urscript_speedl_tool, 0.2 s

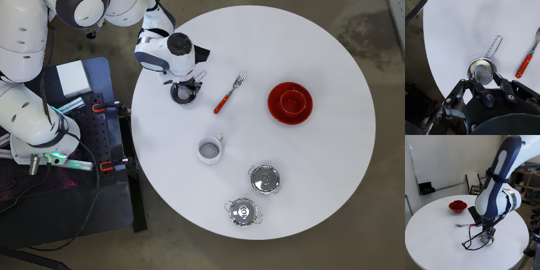R -64 1361 528, 0 100 0, 92 0 -40, 56. Camera 1415, 0 97 25, 100 0 0

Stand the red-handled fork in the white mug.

speedl(in_tool([-0.001, -0.003, -0.009, -0.01, 0.01, 0.00]), a=5)
rq_move(91)
